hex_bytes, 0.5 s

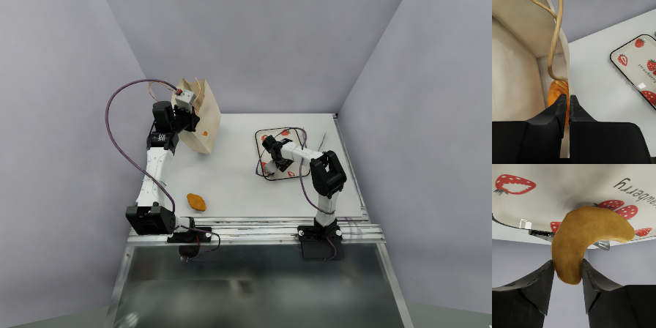R 246 882 556, 41 86 32, -62 0 79, 36. L -207 614 583, 38 32 87, 91 3 -41, 3. Camera 972, 0 86 50, 100 0 0

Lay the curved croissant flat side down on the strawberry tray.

99B81C7D97E39067E99F2800800800800800800FFF
